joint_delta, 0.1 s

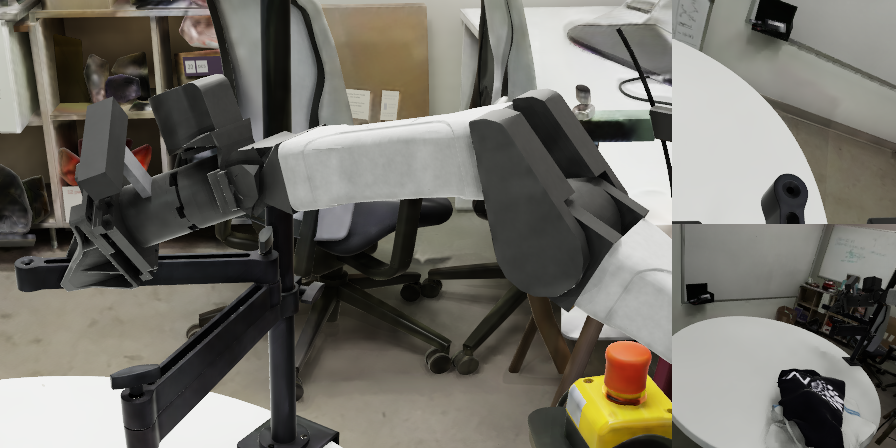R joints 30 157 140 -8 -28 -39, 593 405 116, 46 81 -36, 86 -30 42, 21. Camera -263 527 523, 84 -38 -39, -42 -91 0

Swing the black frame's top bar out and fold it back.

R517475473426422472479
